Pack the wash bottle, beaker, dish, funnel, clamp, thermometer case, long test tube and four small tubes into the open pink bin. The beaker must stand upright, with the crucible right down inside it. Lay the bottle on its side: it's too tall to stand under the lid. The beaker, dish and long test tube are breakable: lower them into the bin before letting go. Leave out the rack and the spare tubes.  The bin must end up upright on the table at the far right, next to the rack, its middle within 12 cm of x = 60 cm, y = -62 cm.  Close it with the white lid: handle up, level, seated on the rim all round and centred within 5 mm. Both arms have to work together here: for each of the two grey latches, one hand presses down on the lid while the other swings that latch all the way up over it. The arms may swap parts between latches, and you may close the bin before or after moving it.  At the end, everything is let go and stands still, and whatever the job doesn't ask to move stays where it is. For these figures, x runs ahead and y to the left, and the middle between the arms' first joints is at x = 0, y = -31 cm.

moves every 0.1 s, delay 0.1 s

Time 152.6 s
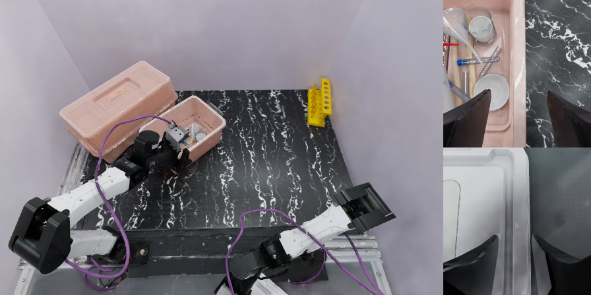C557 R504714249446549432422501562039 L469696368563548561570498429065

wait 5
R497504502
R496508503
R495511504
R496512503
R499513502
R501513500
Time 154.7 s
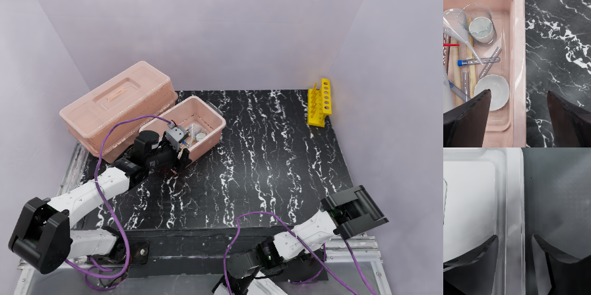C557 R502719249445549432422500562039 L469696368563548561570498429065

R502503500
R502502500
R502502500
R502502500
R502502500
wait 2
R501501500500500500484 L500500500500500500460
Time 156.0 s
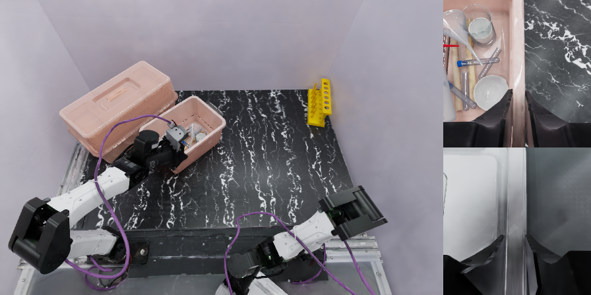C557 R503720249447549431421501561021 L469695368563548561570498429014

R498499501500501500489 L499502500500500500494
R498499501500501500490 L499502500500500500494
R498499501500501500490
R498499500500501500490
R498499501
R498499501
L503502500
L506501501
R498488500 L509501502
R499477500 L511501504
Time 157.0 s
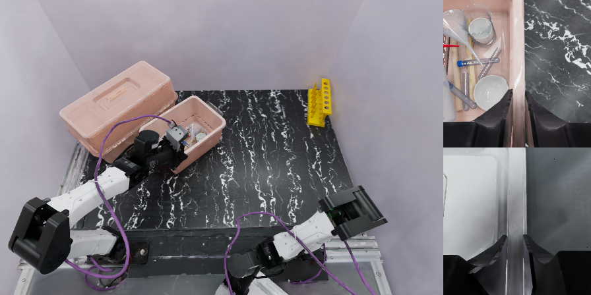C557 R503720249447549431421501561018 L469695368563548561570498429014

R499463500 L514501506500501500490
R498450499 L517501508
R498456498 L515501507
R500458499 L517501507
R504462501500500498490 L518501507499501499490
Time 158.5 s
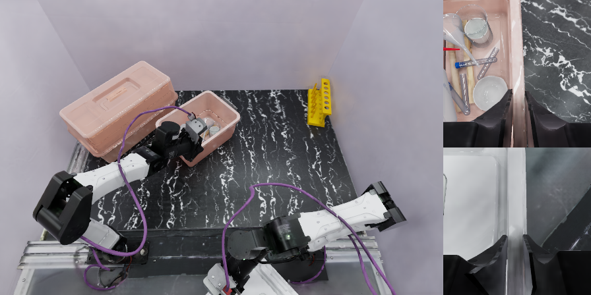C557 R499685259436551443433499574018 L485695377565548559567500426014

R494462529497515502490 L533501510499503499490
R495462529497516502490 L533500511499503499490
R497464528497515502490 L532500511498503499490
R498463528498515503490 L537500513498504499490
R499464526498515504490 L540500514498504499490
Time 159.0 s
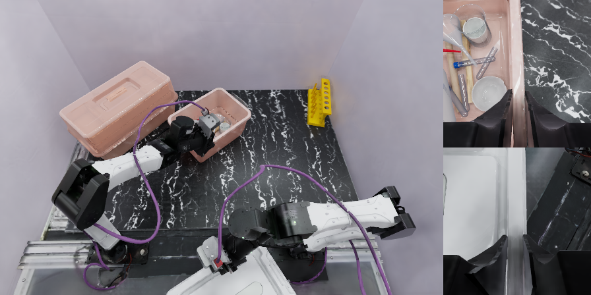C557 R495675272426552457450500586018 L495695382567547557564500424014

R501471517498510504490 L545500516499504499490
R501477508498506504490 L548500516499505499490
R502482500497502504490 L548500515499505499490
R501483497497500504490 L546500515499505499490
R500482497497500505490 L544499514499505499490
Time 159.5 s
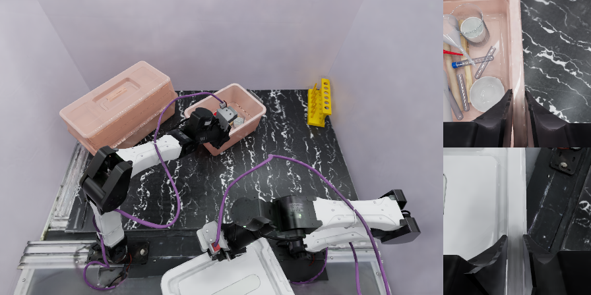C557 R495671278423553466459500591018 L510695390570547553561499421014

R500481497498500505490 L542500513498505499490
R499482497498500505490 L540499512498504499490
R500487497498499504490 L539500510498505499490
R500494498 L536500507499505499490
R500500498 L534500506499505499490
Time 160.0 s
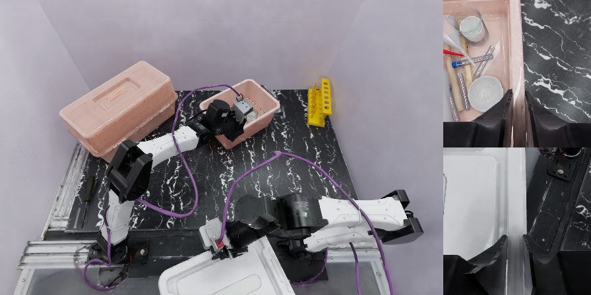C557 R495667278420550466460500592018 L524695397572547551558499419014

R499501498 L530500504499504500490
R499501498 L528500503498504500490
R499501499 L521500499498504500490
L518501498498504499490
L516502497498503499490
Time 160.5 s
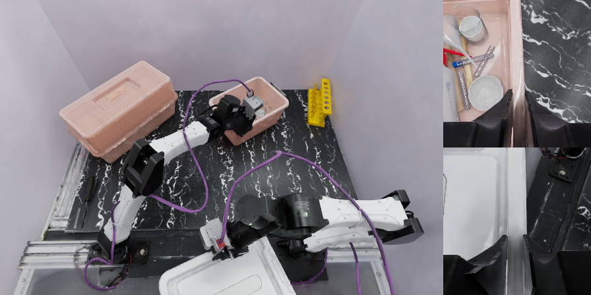C557 R495667277421549464459500591018 L532695401573547549556499417013

L517501497499503499490
L518502497499504499490
L518502497499504499490
L516502496499504499490
L516502496498504499490
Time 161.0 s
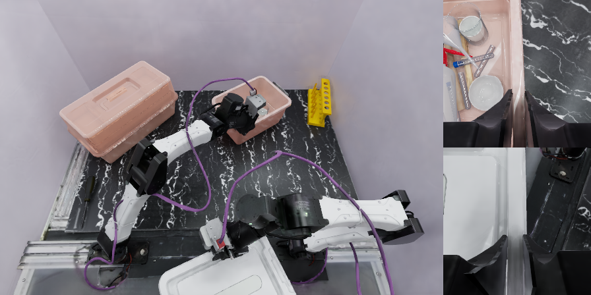C557 R495666277420549464459501591018 L534694403573547549555500417013

L516502496498504499490
R500502500 L515502495498504499490
L513503494498503499490
L511503492498503499490
L510503492498503499490
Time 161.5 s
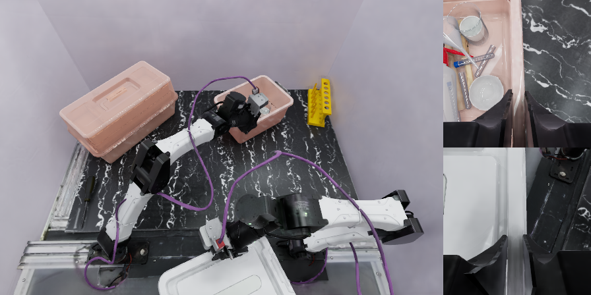C557 R495666277420549464459500591018 L536694404574547549555500417013

L510503492498503499490
L510503492498503499490
L510503492498503499490
L508503492498503499490
L506502493498503499490
L504502495
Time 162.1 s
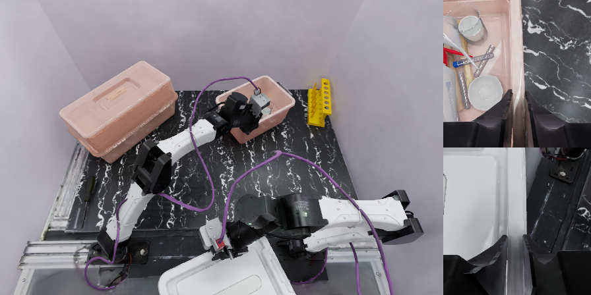C557 R495666277420549464459500591018 L538695404574547548554500416013

L503502496
L502502496
L502502497
L501502497
L501502497
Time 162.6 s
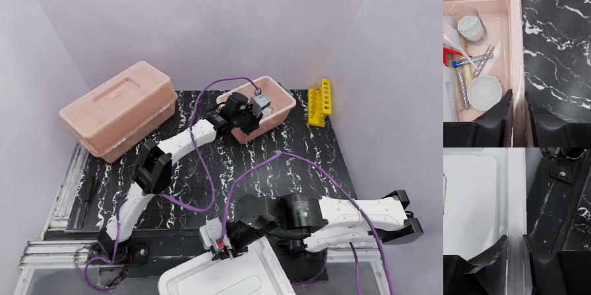C557 R495666277420549464459500591018 L538694403575547547554499416013

L500502498
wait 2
L499502500
L499502500
L499502500
L499502500
hold
L499502501
hold
R501500510500506500490 L499502501500499501528
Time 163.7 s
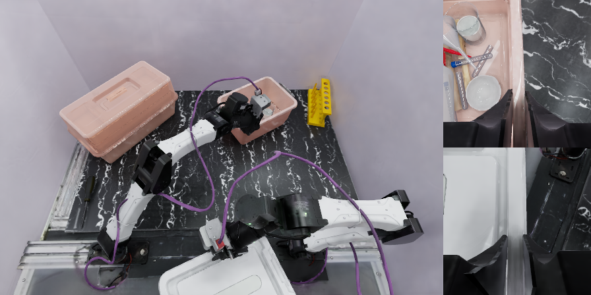C557 R495667277421549464459500591018 L539694402576547545552498415014

R502500520500512500490 L499502501500499501528
R505499533500519501490 L498500501501499501524
R508497542500524501490 L492499508503496502500
R512497545499527501490 L486492510504495503500
R514499544498528500490 L483486508504495503500
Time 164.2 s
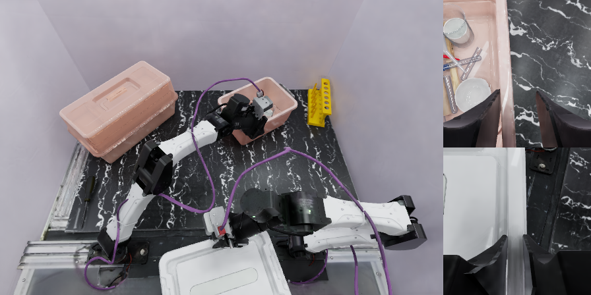C557 R496666287415548479475498597018 L541695399578547541549494413040

R517502542497529498490 L479471506504495502500
R519503542497529498490 L474458503504495502500
R522503541497530498490 L469443500505495502500
R524504540498530498490 L467432498506496501500
R525504538498530498490 L461430500507494499500
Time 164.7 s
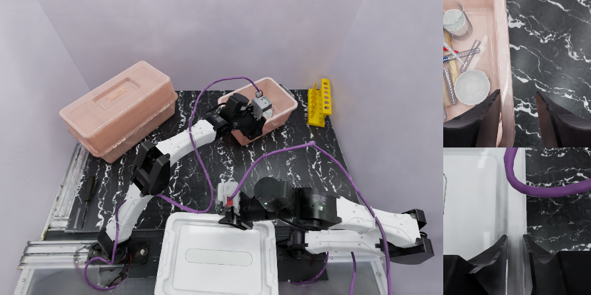C557 R501666302412547508508498600018 L539692396577550540549493413040

R524504537497529498490 L455433505507493499500
R518504529497523499490 L458450510507492500500
R516504526497520499490 L451466521507489500500
R515503523498519499490 L446483527506486500500
R516502524498519499490 L441489531506485499500
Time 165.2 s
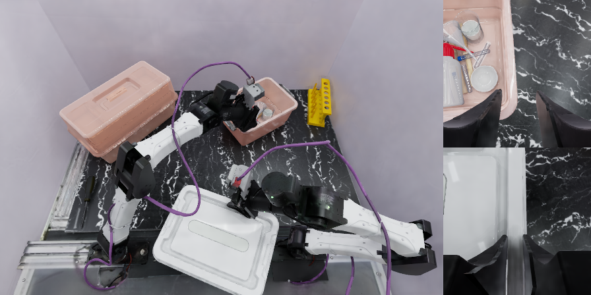C557 R507666314418548532536499593018 L529677394578547542550493414040

R513501519498516500490 L453480531509486498500
R513501520499516500490 L455468533512486495500
R513500521499517500490 L455462532514486494500
R515501524499519500490 L447465533514484494500
R513501521499517500490 L452466533514485495500
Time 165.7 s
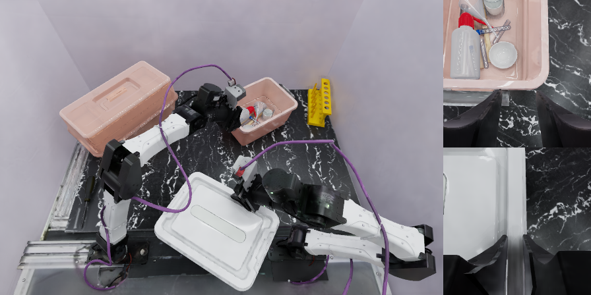C557 R511667321425548546551499586018 L515682398573548548559491420040

R513501522498517500490 L451467535514485495500
R513502523498517500490 L451469534514485496500
R514502526498519500490 L445472534513484496500
R512500521499516500490 L450471531513485497500
R512500520499516501490 L450469531514485496500
